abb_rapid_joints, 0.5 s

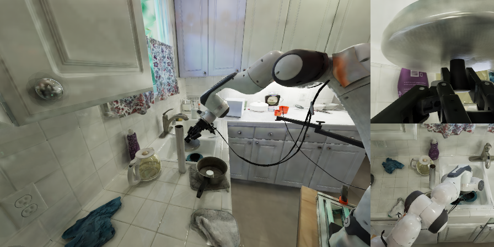R joints -28 40 11 -91 55 125 -114, 730 -84 126, 37 67 -64, -87 49 1, 23. Camera 233 477 530, 62 -69 -36, -76 -65 -6
MoveAbsJ [-28.4,39.6,11.3,-91.2,54.7,124.6,-114.4], vmax, fine, tool0;
g_MoveTo 23.3;

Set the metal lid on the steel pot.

MoveAbsJ [-32.9,25.2,11.6,-109.4,56.9,121.7,-123.3], vmax, fine, tool0;
g_MoveTo 0.3;
